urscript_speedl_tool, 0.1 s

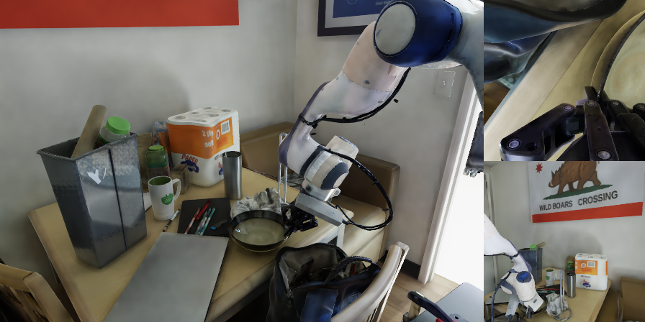R 129 577 814, -44 89 7, -89 -45 11, 6. Camera 620, -1 37 93, 100 3 0

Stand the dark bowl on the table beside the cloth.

speedl(in_tool([-0.005, 0.014, -0.013, -0.04, 0.00, 0.00]), a=5)
rq_move(254)
